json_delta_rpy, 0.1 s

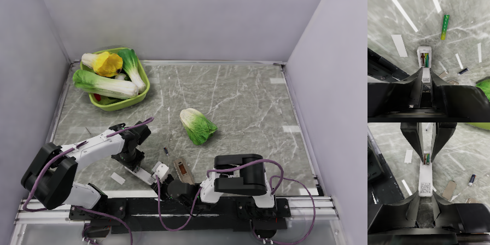R 104 108 18, 51 79 -34, 84 -55 -1, 35. L 158 183 47, 9 15 -98, 83 -56 -1, 21. Camera -191 19 969, 51 -3 -86, -1 -100 3

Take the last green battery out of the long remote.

{"right": {"grip": 0.26}, "left": {"position": {"x": 0.0, "y": -0.1, "z": -2.1}}}
